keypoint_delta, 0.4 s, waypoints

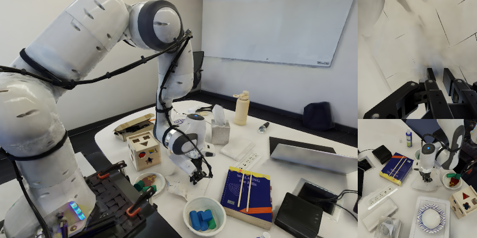R 55 636 618, -2 100 0, -66 -1 75, 18. Camera 650, -1 44 90, 100 2 0

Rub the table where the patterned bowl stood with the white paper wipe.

R481506479491500512515500484
